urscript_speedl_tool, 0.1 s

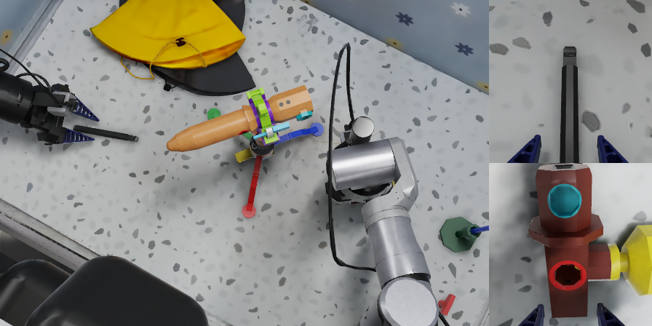R 229 1273 171, 8 100 2, 99 -9 13, 38. L -318 1285 313, 74 66 -16, -19 -3 -98, 41. Camera 1317, 0 98 18, 100 0 0

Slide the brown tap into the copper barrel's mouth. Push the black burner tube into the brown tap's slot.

speedl(in_tool([0.003, 0.006, 0.043, 0.00, 0.00, 0.00]), a=5) # right
rq_move(162) # right
speedl(in_tool([-0.003, 0.004, 0.034, 0.00, 0.00, 0.00]), a=5) # left
rq_move(157) # left
